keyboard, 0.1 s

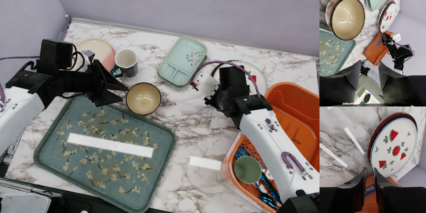R 226 660 272, 3 86 51, 53 -44 73, 18. L -120 552 261, 74 61 28, 49 -77 41, 43. Camera 751, -1 93 36, 100 1 0

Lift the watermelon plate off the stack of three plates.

R> d1 f2 w2 x1 L> x1
